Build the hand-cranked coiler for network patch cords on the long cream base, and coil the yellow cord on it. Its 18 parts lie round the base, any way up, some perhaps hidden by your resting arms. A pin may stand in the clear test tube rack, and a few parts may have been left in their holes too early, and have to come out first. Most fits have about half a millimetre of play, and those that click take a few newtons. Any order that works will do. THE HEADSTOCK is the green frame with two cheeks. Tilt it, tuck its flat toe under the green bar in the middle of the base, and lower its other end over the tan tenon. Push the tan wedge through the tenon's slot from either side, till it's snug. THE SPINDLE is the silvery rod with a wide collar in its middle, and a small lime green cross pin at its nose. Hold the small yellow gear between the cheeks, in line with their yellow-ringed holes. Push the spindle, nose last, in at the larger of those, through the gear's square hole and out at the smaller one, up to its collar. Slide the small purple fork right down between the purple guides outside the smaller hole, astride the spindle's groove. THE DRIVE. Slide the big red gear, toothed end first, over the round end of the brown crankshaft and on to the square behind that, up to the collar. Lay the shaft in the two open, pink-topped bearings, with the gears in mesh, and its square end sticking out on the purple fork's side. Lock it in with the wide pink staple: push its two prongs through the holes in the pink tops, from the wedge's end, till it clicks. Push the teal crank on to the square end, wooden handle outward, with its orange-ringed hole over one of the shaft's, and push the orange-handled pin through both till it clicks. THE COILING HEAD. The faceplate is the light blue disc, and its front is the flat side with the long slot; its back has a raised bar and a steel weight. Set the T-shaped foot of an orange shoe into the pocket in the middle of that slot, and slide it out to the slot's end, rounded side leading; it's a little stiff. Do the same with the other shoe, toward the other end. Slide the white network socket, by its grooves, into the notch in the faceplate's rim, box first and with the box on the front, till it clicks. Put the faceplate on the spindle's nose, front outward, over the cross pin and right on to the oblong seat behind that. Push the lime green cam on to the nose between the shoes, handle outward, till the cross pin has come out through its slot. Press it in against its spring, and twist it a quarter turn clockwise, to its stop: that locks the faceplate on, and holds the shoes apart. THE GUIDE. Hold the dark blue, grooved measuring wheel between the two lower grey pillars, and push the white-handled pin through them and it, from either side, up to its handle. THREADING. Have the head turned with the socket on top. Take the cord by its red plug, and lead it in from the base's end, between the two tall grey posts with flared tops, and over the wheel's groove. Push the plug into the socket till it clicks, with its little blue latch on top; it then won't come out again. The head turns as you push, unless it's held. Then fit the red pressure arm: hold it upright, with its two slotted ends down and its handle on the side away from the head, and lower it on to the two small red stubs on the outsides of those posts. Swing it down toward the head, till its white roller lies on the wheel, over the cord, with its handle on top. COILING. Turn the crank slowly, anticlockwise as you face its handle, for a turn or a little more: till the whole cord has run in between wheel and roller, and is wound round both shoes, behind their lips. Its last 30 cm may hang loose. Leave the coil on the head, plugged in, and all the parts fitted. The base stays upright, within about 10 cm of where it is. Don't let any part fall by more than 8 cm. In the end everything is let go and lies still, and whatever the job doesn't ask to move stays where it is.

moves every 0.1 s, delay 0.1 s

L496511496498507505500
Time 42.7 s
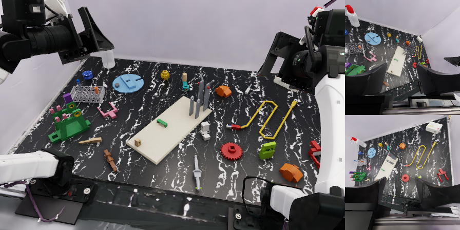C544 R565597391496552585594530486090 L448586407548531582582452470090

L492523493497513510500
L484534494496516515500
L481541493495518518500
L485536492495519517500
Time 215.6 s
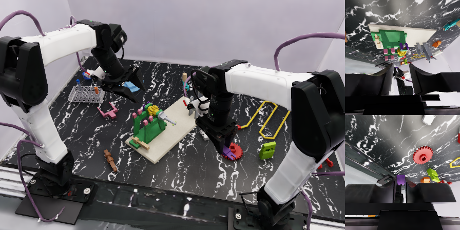C544 R533651377497600503575500566024 L468638419536593509541476588047

R477465523514500511490 L488488504513488497500
R474469527515500513490 L488485505514488497500
R470473531516500514490 L488488503514488497500
R466474534517500515490 L487490501513489497500
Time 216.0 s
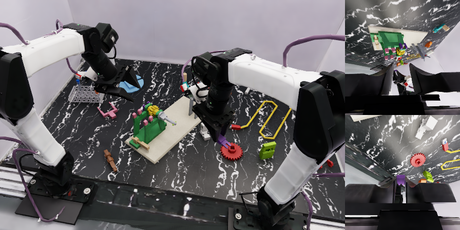C544 R529644382490599513575499566024 L464635417536591522532466589047

R460474541520500518490 L490491502510492498500
R456476544522500519490 L495493504507495498500
R457478543521500519490 L499499505504497499500
R454476545522500520490 L500501504503498500500
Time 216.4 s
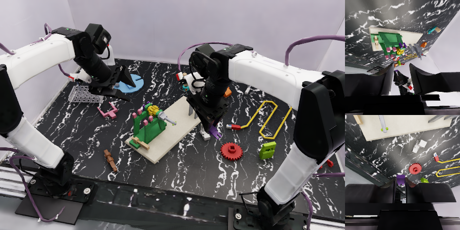C544 R523641389480595524574498567024 L462633416536589528527461588047

R452475547523500521490 L500501505503498500500
R454477543521500520490 L500500505503498500500
R452476543521499521490 L500500505503498500500
R451476542521499522490 L500500505503499500500
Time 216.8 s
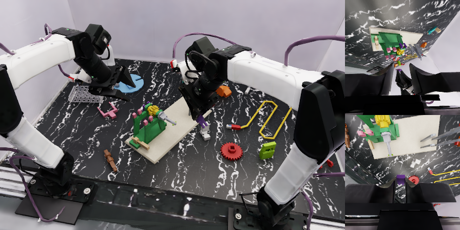C544 R512637400466585540574497567024 L462633416536589528526461588047

R456479537519499520490 L500500504503499499500
R455475536520498521490 L500499503
R453470537521498522490 L500499502
R458471533519498521490 L500497501
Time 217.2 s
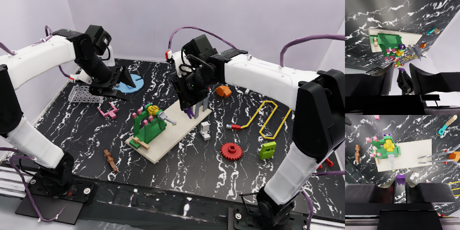C544 R504634408455573551573498568024 L462634417536588530526460588047

R456466532520497522490 L500497500
R456461530521497524490
R461463525519497521490
R460457523521496523490
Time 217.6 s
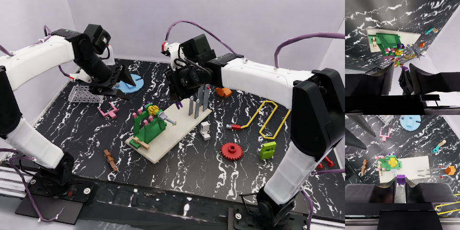C544 R495630415445559559572498569024 L462633417537588531525458587047

R460451521522496524490
R459448520525495527490
R458444519526494529490
R459448517527494530490
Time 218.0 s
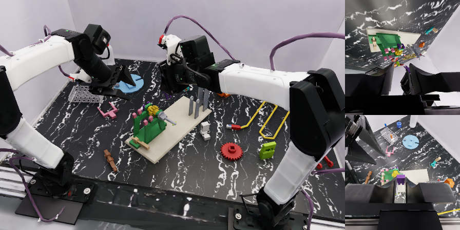C544 R487623419435539565570499571024 L462633417537588531525458587047

R459451517528494530490
R461471513528494529490
R465485510527494528490
R473488506523495525490
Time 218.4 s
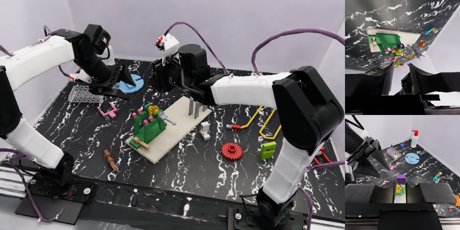C544 R479623423428518567568498573024 L462633417537588531525458587047

R481485502518496520490
R488474498515497518490
R491471495513497515490
R493479494510497512490
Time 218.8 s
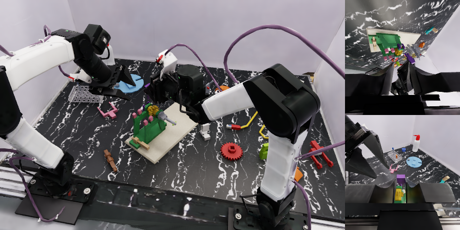C544 R476630424426504567567498574024 L462633417537588531525458587047

R493487495507497509490
R493490495505497508490
R493489495505497508490
R493489495505497508490
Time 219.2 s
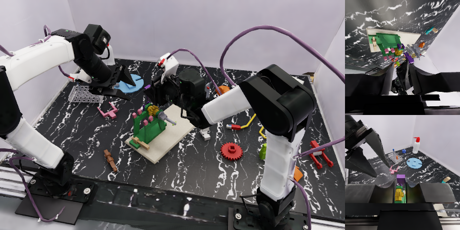C544 R476632424425503566566498575024 L462633417537588531525458587047

R494489495505498508490
R494490495505498507490
R494487495505498507490
R493484496505498507490
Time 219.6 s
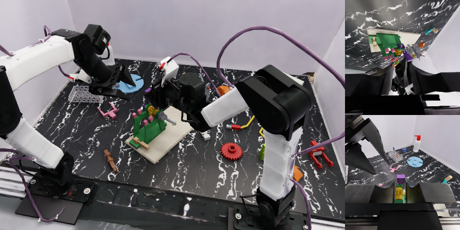C544 R476635423425504566566498575024 L462633417537588531525459587047

R493481497505498508490
R494481497505498508490
R494481497505498508490
R494482497505498507490
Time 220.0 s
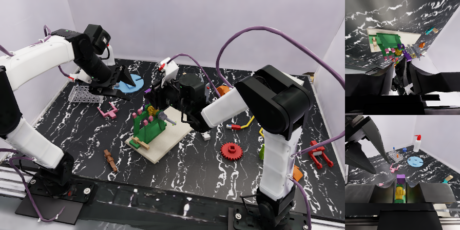C544 R476635423425503566566499575024 L462633417537588531525459588047

R494483497505498507490
R495486498504498505490
R498490499503499504490
R500494500
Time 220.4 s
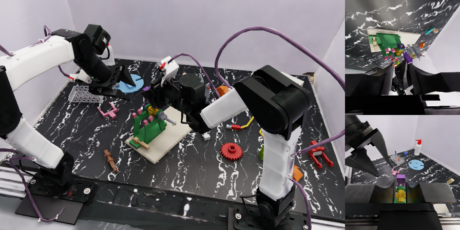C544 R474632422424497565565500576024 L462633417537588531525459588047

R500497501
hold
hold
hold
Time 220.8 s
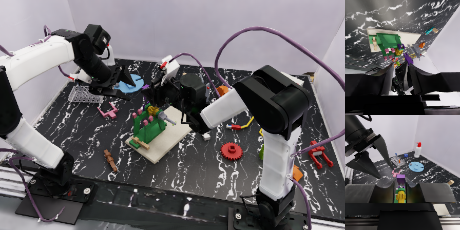C544 R474631422424495564564500576024 L462633417537588531525459588047

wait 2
R500504501
R500507501499500498490
R500509501
R499509501498500498490
R499509501
R499509501498500498490
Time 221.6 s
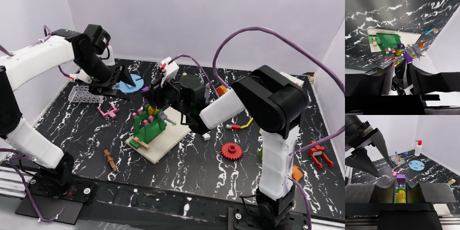C544 R474633422424497564564500576024 L462633417536588531525459588047

R499507501
R500504500
R500502500
hold
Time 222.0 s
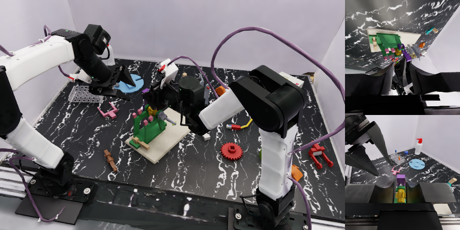C544 R474635423424498564565500576024 L462633417536588531525459588047

hold
R499503500
R498505501
R498507501499500498490
R498507501
R498505501
R498505501499500499490
